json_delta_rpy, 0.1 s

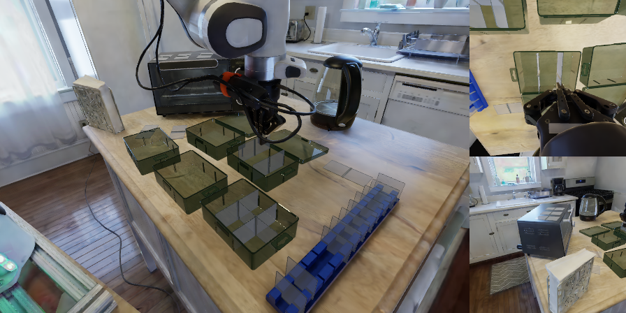R 522 -321 72, 6 2 -100, 36 93 5, 2. Camera 9 -560 384, 71 45 -54, 52 -85 -4

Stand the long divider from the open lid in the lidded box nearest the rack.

{"arm": {"position": {"x": 0.0, "y": 0.0, "z": -1.0}, "grip": 0.00}}
